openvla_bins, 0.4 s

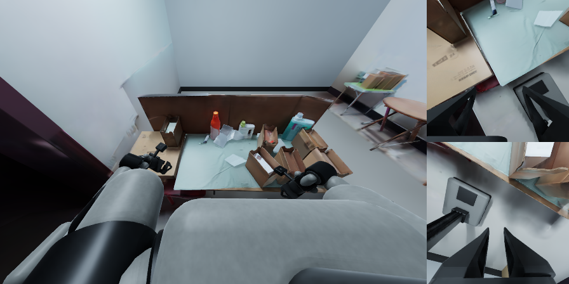R 354 256 589, -5 64 77, 90 -31 32, 28. L -284 129 692, 23 26 94, 88 35 -32, 89. Base. Camera 863, 1 -69 -72

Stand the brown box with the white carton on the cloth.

128 128 128 128 128 128 78 128 128 128 128 128 128 252 144 126 128
